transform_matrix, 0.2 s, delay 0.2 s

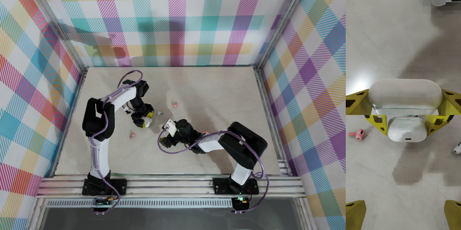R 260 25 44, 44 70 -56, 85 -53 0, 75. L 330 127 41, -23 -23 -95, 87 -48 -10, 60. Camera -150 -24 942, 50 1 -87, 0 -100 -1
right matrix: 0.301 0.846 0.440 0.260 0.474 -0.533 0.701 0.025 0.828 -0.003 -0.561 0.044; gripper: 0.075
left matrix: 0.428 0.873 -0.234 0.330 0.850 -0.477 -0.226 0.127 -0.309 -0.103 -0.946 0.041; gripper: 0.060

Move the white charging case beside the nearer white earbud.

right matrix: 0.294 0.845 0.447 0.261 0.466 -0.535 0.705 0.025 0.834 0.001 -0.551 0.047; gripper: 0.076
left matrix: 0.502 0.848 -0.173 0.329 0.819 -0.530 -0.222 0.122 -0.279 -0.030 -0.960 0.021; gripper: 0.019
